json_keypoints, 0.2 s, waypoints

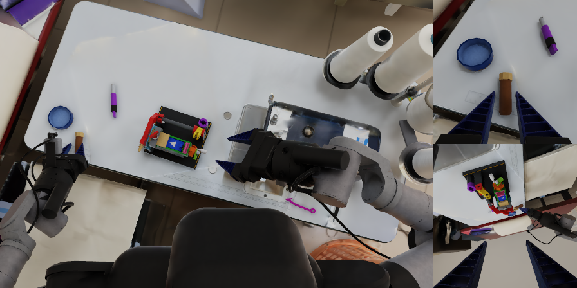R 289 -23 285, 22 68 -70, -87 45 17, 63. L 347 429 35, 76 -2 -65, -2 -100 1, 34. Camera 145 -1 1159, 18 0 -98, 0 -100 0
{"right": {"points": [263.4, -105.3, 368.6, 325.4, -42.2, 277.6, 253.2, -4.7, 291.8]}, "left": {"points": [256.4, 431.4, 113.7, 346.8, 401.8, 35.6, 347.9, 456.0, 35.2]}}

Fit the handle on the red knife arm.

{"right": {"points": [263.2, -105.4, 368.2, 325.2, -42.4, 277.0, 252.3, -4.6, 291.7]}, "left": {"points": [265.0, 430.7, 100.4, 354.8, 400.9, 21.5, 355.9, 456.9, 21.3]}}
